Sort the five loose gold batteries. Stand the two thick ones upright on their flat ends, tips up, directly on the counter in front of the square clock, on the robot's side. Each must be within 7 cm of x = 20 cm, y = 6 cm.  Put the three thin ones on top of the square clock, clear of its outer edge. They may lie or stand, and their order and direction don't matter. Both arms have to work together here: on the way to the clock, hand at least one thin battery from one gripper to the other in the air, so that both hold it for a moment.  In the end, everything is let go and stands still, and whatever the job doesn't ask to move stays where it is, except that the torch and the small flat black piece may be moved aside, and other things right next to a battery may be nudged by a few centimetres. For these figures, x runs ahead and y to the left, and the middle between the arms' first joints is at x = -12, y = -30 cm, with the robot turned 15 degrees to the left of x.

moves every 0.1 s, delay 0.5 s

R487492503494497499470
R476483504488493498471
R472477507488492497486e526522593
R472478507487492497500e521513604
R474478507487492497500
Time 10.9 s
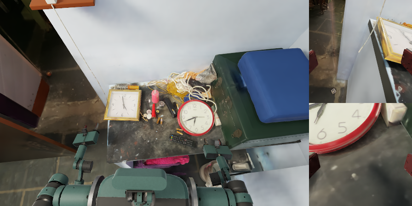C564 R597779319503561579600503494086e603765200 L390775346505533594595470506086e393770207

R473478507488492497500
R471478507488492497500e478484589
R471478507487493498500e476477579
R473478507487492498500
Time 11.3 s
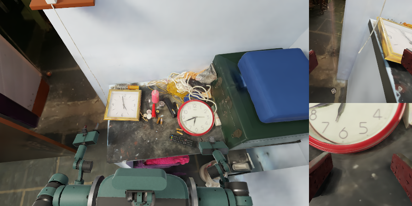C564 R584772321496576565600500505058e606771229 L390775346505533594595470506086e393770207

R471478507487492498500
R484488503493496499500
R497496500e501496506
Re506499501
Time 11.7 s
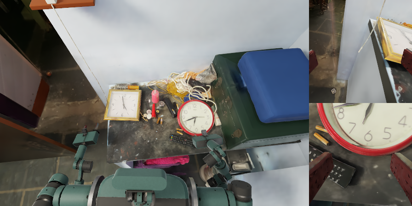C564 R571764324492588547599499517057e599768267 L390775346505533594595470506086e393770207

R502500500
hold
R502501499
hold
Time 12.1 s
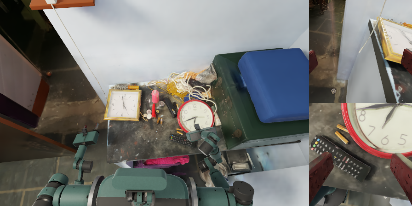C564 R564758326491593536597501524057e589760283 L390775346505533594595470506086e393770207

hold
hold
hold
hold
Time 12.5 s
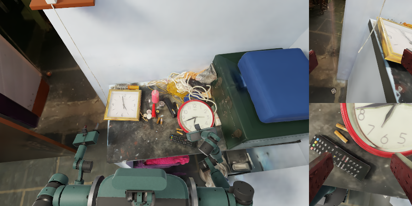C564 R564758326491593536597500524057e590760284 L390775346505533594595470506086e393770207

hold
hold
hold
hold
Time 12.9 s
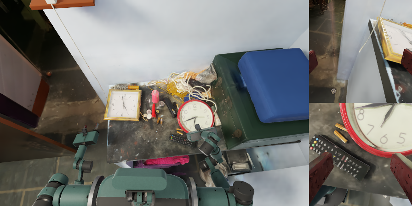C564 R564758326491593536597500524057e590760283 L390775346505533594595470506086e393770207

hold
hold
hold
hold
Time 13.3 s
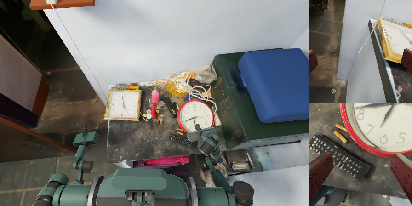C564 R564758326491593536597500524057e590760283 L390775346505533594595470506086e393770207

hold
hold
hold
hold
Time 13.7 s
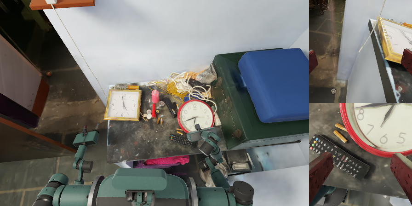C564 R564758326491593536597500524057e590760283 L390775346505533594595470506086e393770207

hold
hold
hold
hold
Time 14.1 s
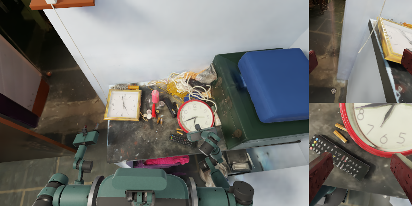C564 R564758326491593536597500524057e590760283 L390775346505533594595470506086e393770207

hold
hold
hold
hold
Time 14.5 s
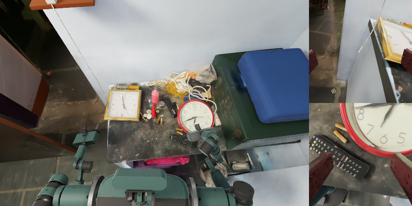C564 R564758326491593536597500524057e590760283 L390775346505533594595470506086e393770207

hold
hold
hold
R498502501499501500500e499500500
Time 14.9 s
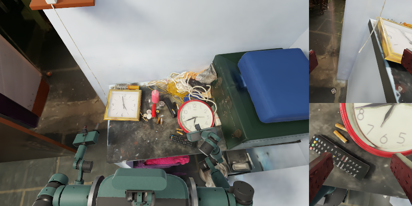C564 R564758326491593536597500524057e590760283 L390775346505533594595470506086e393770207

R494506505496506501500e496500501
R488512509493512503500e492499502
R482518511490516504500e488499501
R479523512488519503500e485498502
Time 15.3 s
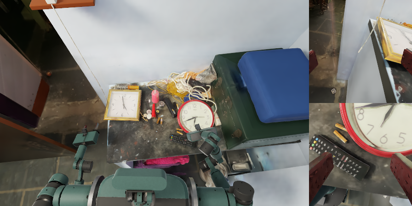C564 R564758326491593536597500524057e590760284 L390775346505533594595470506086e393770207

R478527512487521502500e484498502
R478529511487522501500e483497502
R479529508488522500500e483497502
R482528505489520499500e485497501
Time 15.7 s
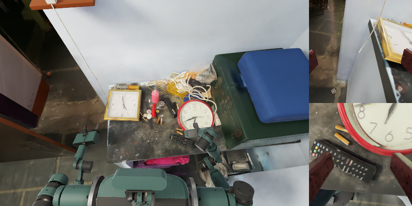C564 R560764329493596528600506506057e587760284 L390775346505533594595470506086e393770207

R485525503491517498500e487497501
R488519502493513498500e490497501
R493511501496507499500e494498501
R498503500e498500500
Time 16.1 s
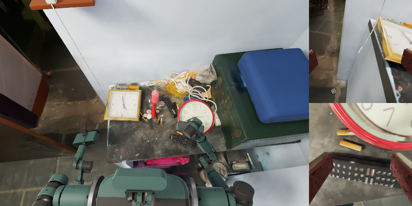C564 R551776334497599510595506471057e581759285 L390775346505533594595470506086e393770207

hold
hold
hold
hold
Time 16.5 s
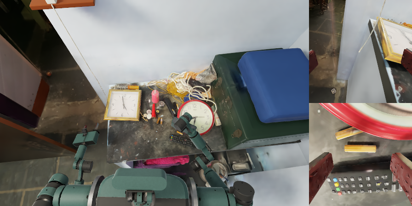C564 R546785335500600500588500452057e576758286 L390775346505533594595470506086e393770207

hold
hold
hold
hold
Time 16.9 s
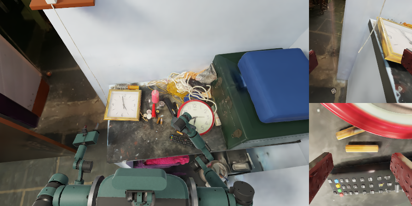C564 R546785335500600500588500452057e576758286 L390775346505533594595470506086e393770207

hold
hold
hold
hold
hold
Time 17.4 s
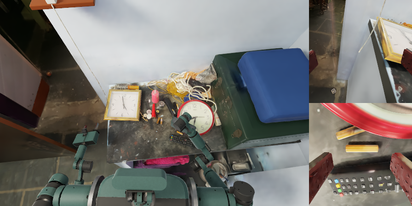C564 R546785335500600500588500452057e576758286 L390775346505533594595470506086e393770207

hold
hold
hold
hold
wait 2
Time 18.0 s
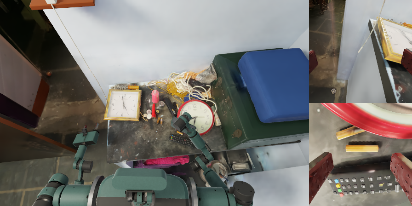C564 R546785335500600500588500452057e576758286 L390775346505533594595470506086e393770207

hold
hold
hold
hold
hold
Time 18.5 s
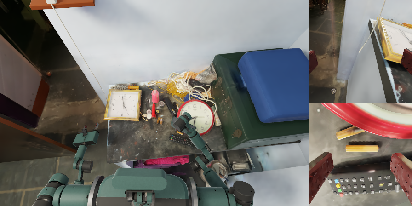C564 R546785335500600500588500452057e576758286 L390775346505533594595470506086e393770207

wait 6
R500506500
R500512500
R500514500
R500514499
R500510499
R500510500
R500512500
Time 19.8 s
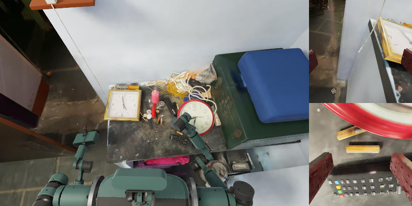C564 R546787335500600500588500452057e576758285 L390775346505533594595470506086e393770207

R501508500
R501505500
R500504500
R500502500500500500460
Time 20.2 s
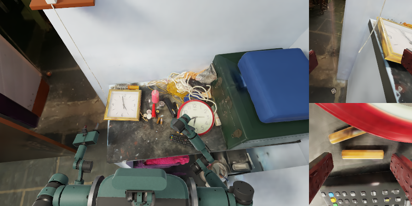C564 R545792335500600500587500451057e577760283 L390775346505533594595470506086e393770207

R500500500500501500460
R500500500500500500460
R500500500500500500460
R500500500500500500460
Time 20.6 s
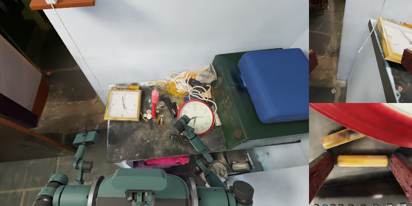C564 R545795335500600500587500451057e578761281 L390775346505533594595470506086e393770207

R500485500
R500470500
R481467507505494501490
R462469514510488501490
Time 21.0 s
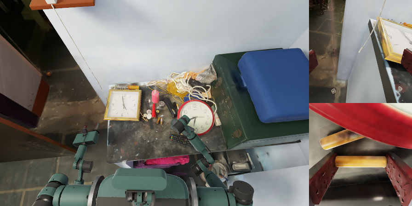C564 R546795335500600500587500451046e578761282 L390775346505533594595470506086e393770207

R457469516511486502490
R458469515511486502490
R458470515511486501490
R457470516511486501490
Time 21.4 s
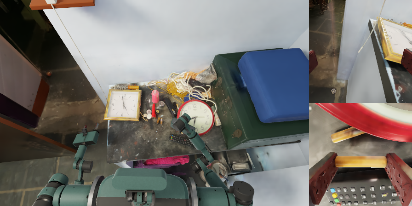C564 R543785336500600503589501454046e575757285 L390775346505533594595470506086e393770207

R457469516512486502490
R457469515512485502490
R476482508506492501490
R495495502e493498498
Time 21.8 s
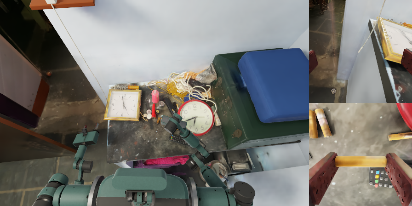C564 R524772343496598519597509476046e567750291 L390775346505533594595470506086e393770207

Re495501497
hold
hold
hold
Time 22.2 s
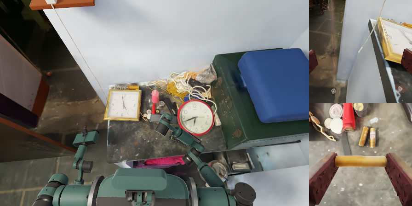C564 R508760350488594533599514496046e561744295 L390775346505533594595470506086e393770207

R498501501e499500499
R491504504501498500490e498500499
R482507507503495501490e496500498
R474509510505492502490e495500497
